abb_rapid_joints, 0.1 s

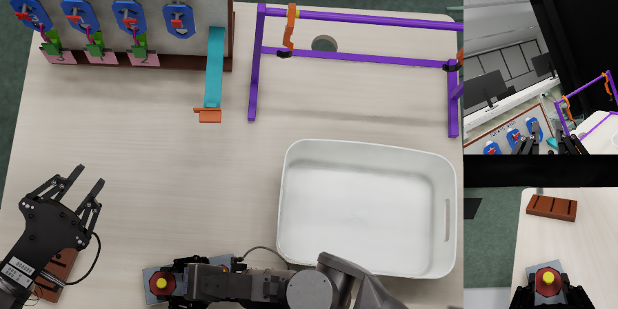R joints 13 32 -75 -92 9 2 19, 178 115 43, 2 87 -50, 100 -2 0, 34. L joints 17 82 59 -122 15 -41 63, 269 186 338, 79 -56 26, -47 -82 -33, 21. Camera 124 9 975, 28 2 -96, 7 -100 0
T_ROB_R: MoveAbsJ [12.7,32.3,-75.4,-91.7,9.5,1.8,18.8], vmax, fine, tool0;
T_ROB_R: g_MoveTo 34.4;
T_ROB_L: MoveAbsJ [17.3,82.0,58.8,-122.1,14.9,-41.5,63.5], vmax, fine, tool0;
T_ROB_L: g_MoveTo 20.7;

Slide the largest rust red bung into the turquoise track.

T_ROB_R: MoveAbsJ [12.8,31.1,-75.5,-90.4,9.2,1.8,18.5], vmax, fine, tool0;
T_ROB_R: g_MoveTo 35.0;
T_ROB_L: g_MoveTo 21.5;
